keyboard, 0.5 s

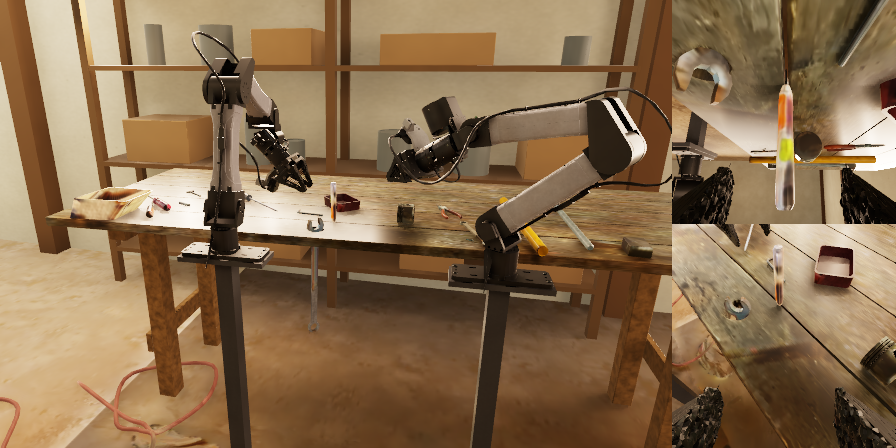R 152 255 1138, -54 51 67, 78 0 63, 59. L -87 331 1344, 68 72 -17, 25 -1 97, 59. Camera 435, 0 32 95, 100 0 0

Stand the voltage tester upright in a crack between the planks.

L> w1 z2
